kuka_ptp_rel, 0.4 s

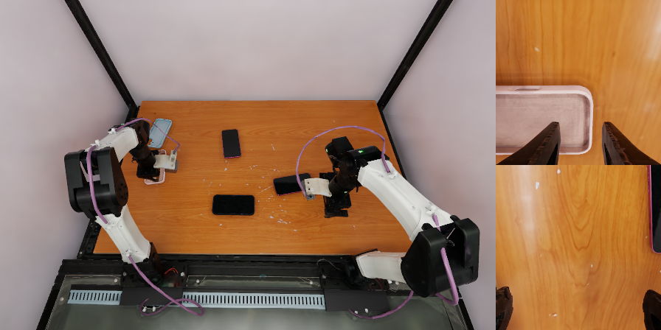R joints 15 76 58 -69 -7 -74, 204 -227 120, -1 13 -99, 100 -1 -1, 87. L joints 9 109 75 -57 -1 92, 335 362 47, -2 0 -100, -99 -13 2, 28. Camera -115 2 857, 52 2 -85, 1 -100 -2

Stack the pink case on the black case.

R: GRIP(88.5)
L: PTP_REL {A1 0.10, A2 -0.59, A3 -2.42, A4 1.90, A5 0.00, A6 0.08}
L: GRIP(29.0)
